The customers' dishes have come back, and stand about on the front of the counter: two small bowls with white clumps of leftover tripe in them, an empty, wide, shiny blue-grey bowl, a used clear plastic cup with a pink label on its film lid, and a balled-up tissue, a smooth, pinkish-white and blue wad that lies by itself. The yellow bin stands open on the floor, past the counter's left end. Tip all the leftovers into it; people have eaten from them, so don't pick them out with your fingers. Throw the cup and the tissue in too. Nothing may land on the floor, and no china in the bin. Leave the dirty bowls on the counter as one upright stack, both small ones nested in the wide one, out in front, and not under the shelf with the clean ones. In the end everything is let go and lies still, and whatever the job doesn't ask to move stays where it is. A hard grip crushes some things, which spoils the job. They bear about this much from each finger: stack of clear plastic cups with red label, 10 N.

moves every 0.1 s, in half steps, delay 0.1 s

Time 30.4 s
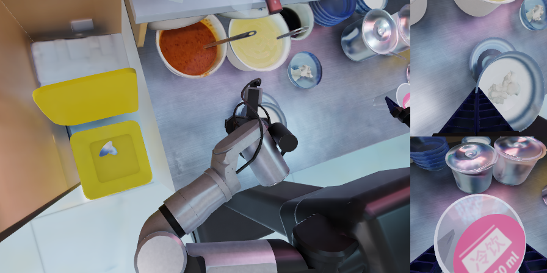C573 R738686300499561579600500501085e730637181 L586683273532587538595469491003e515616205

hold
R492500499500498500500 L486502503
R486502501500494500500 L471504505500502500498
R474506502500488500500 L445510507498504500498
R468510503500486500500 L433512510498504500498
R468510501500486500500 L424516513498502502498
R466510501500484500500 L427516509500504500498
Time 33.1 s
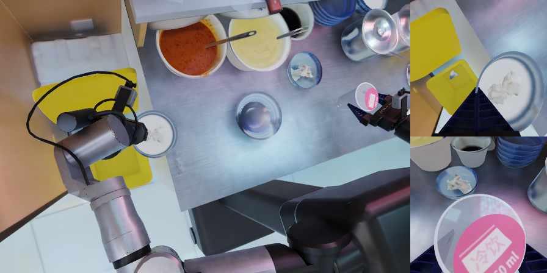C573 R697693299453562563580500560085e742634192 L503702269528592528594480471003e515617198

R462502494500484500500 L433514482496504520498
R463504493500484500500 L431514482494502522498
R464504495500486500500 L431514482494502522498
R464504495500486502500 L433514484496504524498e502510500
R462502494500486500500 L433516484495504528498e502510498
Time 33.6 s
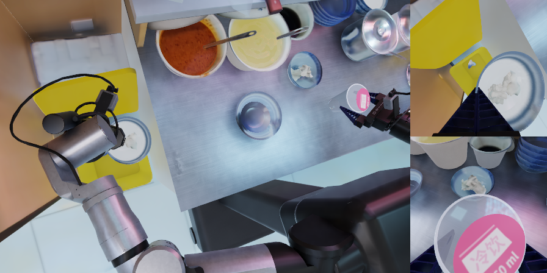C573 R689693297446562557573500569085e744635196 L487705265512596523595496469003e515617200

R465504493500486500500 L435520486495502528498
R463500493502486500500 L437522484495504530498
R465502493500486500500 L439522484495504532498
R463502491500486502500 L443520485493504533498
R463500493500486502500 L453504486493508535498
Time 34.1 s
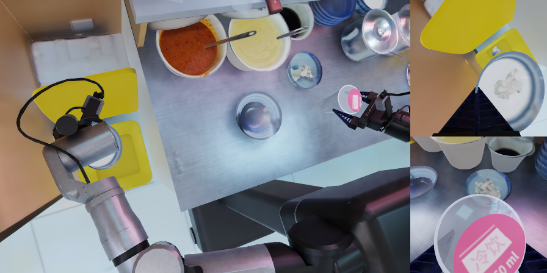C573 R679694295439561550563500578085e746636201 L467711261482596519591524467003e515618199

R465502491500486500500 L459490484494510538498
R465500493500486500500 L469478483494512538498
R463500491500486500500 L482476482495512536498
R463500491502486500500 L491476487495512536498
R465500491500486500500 L499478486495512536498
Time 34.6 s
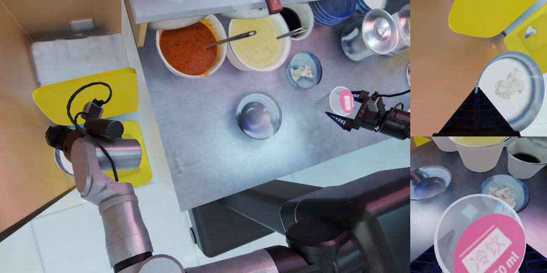C573 R672694293434562543554500584085e747638206 L457705258453586518577550460003e515613194

R465500491500486500500 L509482487497512536498
R465498493500486500500e496518520 L513484489497512536498
R463498491500486500500e494520520 L525488490497512536498
R463498493502488502500 L531490493499510536498
R463500489502486502500 L541494494499510534498
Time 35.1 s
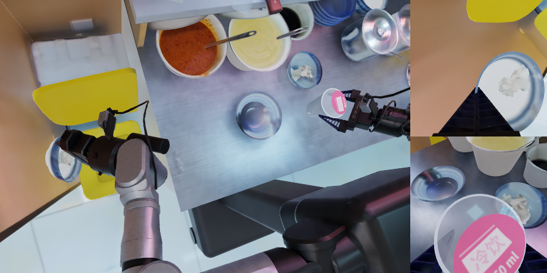C573 R663694291429562535544500590085e746642212 L458699255428565522551572454003e515615190

R465502489500484500500 L545494496499510536498
R467508491500486500500 L551498497501510536498
R469510491500486500500 L553502497503510534498
R475520492500492500500 L551504495503510534498
R480522496 L545504492503508532498
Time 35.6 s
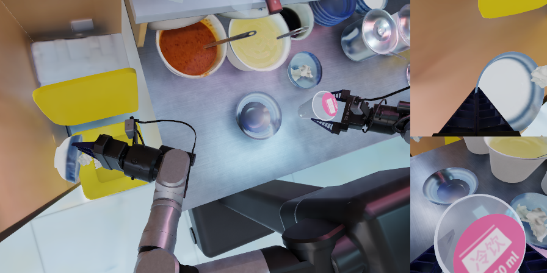C573 R655695288426561526533500594085e746645217 L468697255412537530520585452003e519629189

R486516497 L525504488500504522498
R492514499 L517502492500502518498
R496516502 L516498496502502520498e525544492
R496516502 L519504494502504518498e527544490
R496512502 L511502487503502516498
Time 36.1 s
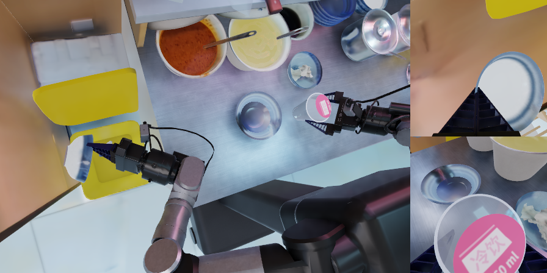C573 R653700288425562526533500595085e744647217 L476698255408518536499588453003e525642188

R496510500 L509500489501500512498
R498510502 L509502493501500510498
R498510502 L508498497501502510498
R498508502 L509500495501502510498
R498508500 L509500495501502512498e521524488
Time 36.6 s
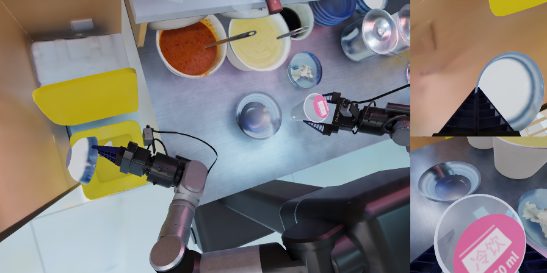C573 R653702287425562526533500595085e743648217 L479699253408510537491589454003e529647187

R498506502 L504500496501500508498e521522486
R498504500500498500519 L499500492
R498500502500498500519 L496494496
R498500502500498500512 L498496496
L498498498
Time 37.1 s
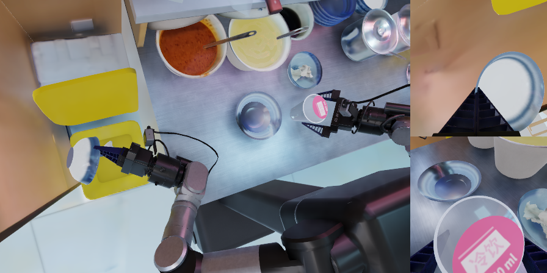C573 R653703288425561525532500595102e743648218 L480699253408506538488588455003e532651186

L498496498
hold
hold
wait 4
R508494497 L511492507501502492498
R515488493 L521486516503502484498
